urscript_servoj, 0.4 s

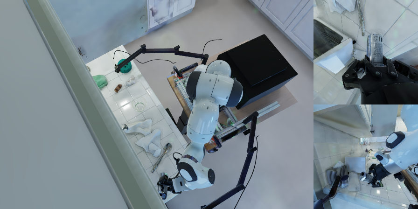R joints 28 21 15 -127 -84 140 79, 493 336 81, 62 -20 -76, -37 77 -51, 57. Camera 523 327 1351, -17 -33 -93, -89 46 0
servoj([0.4807, 0.3703, 0.2643, -2.2209, -1.4695, 2.4471, 1.3779])
rq_move(91)

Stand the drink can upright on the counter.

servoj([0.5782, 0.3551, 0.2415, -2.2905, -1.7763, 2.2344, 2.1870])
rq_move(94)
